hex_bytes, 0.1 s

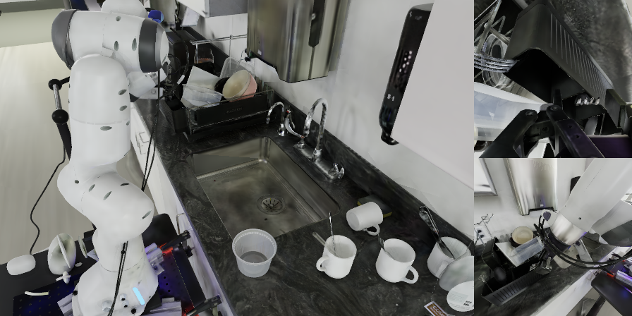R -293 590 1225, 14 83 53, -98 5 18, 46. Camera 780, 0 59 81, 100 0 0

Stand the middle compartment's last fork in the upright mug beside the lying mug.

800802806800800800759
